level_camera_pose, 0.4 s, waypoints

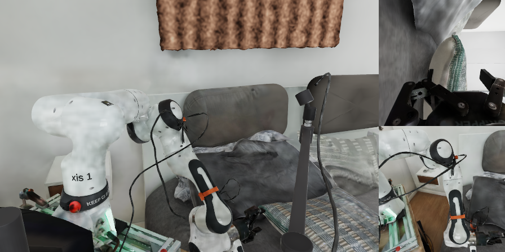R 299 727 925, 81 7 58, 7 -100 2, 88. Camera 830, 0 33 94, 100 0 0
R575682481581507558507400502088

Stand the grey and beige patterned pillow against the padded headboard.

R591683493582505557507400500088
